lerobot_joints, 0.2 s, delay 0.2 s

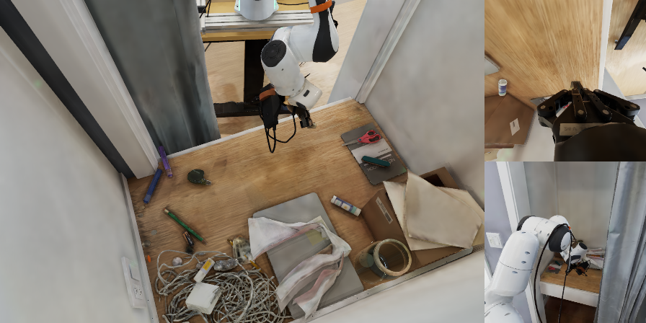R joints -9 31 16 -115 31 146 -111, 603 126 75, 3 42 -91, -100 1 -3, 8. Camera 1199 -128 993, -45 2 -89, 6 100 0
{"j1.pos": -9.3, "j2.pos": 31.5, "j3.pos": 15.9, "j4.pos": -115.2, "j5.pos": 30.7, "j6.pos": 146.0, "j7.pos": -110.7, "grip.pos": 9}

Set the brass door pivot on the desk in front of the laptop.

{"j1.pos": -8.8, "j2.pos": 38.6, "j3.pos": 12.1, "j4.pos": -102.0, "j5.pos": 26.7, "j6.pos": 138.4, "j7.pos": -106.5, "grip.pos": 0}
